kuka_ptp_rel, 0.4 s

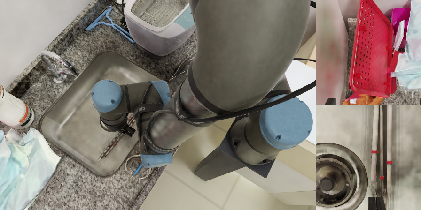R joints -48 -118 -136 -15 91 132, 395 -122 23, 0 0 -100, -100 0 0, 4. L joints -45 -53 -111 -85 71 41, 372 364 538, 50 0 -87, 0 -100 0, 88. Camera 157 4 874, 20 -30 -93, -83 -55 0

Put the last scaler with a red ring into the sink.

R: PTP_REL {A1 0.03, A2 0.41, A3 -0.16, A4 -0.20, A5 0.00, A6 0.04}
R: GRIP(43.7)
